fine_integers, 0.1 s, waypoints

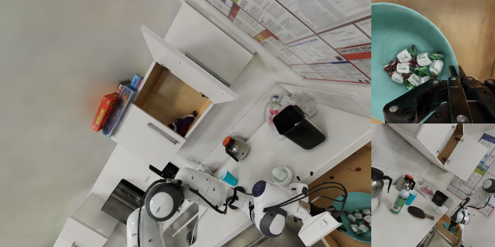R 442 -297 -110, 6 -17 -98, -44 88 -18, 4. Camera 106 -659 637, 66 74 -9, 38 -43 -82
44159,-29687,-10981,-7157,30263,-2861,398

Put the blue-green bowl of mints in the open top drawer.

44344,-30385,-11297,-7140,29952,-2934,0
